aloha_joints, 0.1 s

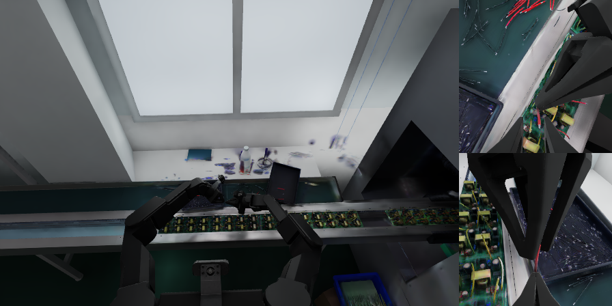R joints -51 26 56 -58 -31 50 -1, 549 -50 91, 27 89 -36, 96 -23 15, 0. L joints 67 -16 -77 56 88 -21 -59, 553 -18 110, 1 -59 -80, -81 -48 34, 17. Camera -109 -54 1141, 70 -1 -72, -3 -100 -2
[1.177, -0.278, -1.352, 0.985, 1.528, -0.363, -1.025, 0.17, -0.887, 0.446, 0.973, -1.007, -0.533, 0.873, -0.018, 0.00]

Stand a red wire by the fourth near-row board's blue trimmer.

[1.174, -0.268, -1.354, 0.979, 1.526, -0.366, -1.021, 0.17, -0.887, 0.446, 0.973, -1.007, -0.533, 0.873, -0.018, 0.00]
